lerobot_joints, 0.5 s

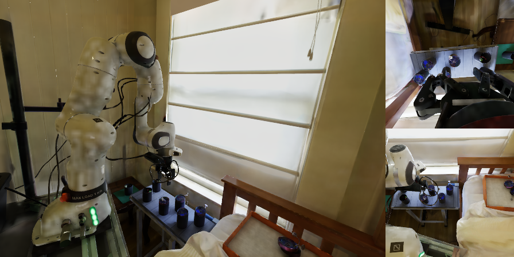R joints 20 15 -4 -157 -4 171 10, 356 112 51, -3 -1 -100, -20 98 -1, 81. Camera -13 -613 556, 59 78 -22, 81 -58 7
{"j1.pos": 20.1, "j2.pos": 15.1, "j3.pos": -3.6, "j4.pos": -157.1, "j5.pos": -3.7, "j6.pos": 170.6, "j7.pos": 10.4, "grip.pos": 92}

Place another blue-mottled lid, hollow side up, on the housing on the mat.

{"j1.pos": -2.3, "j2.pos": 9.9, "j3.pos": -5.2, "j4.pos": -154.4, "j5.pos": -2.0, "j6.pos": 164.9, "j7.pos": -15.7, "grip.pos": 86}
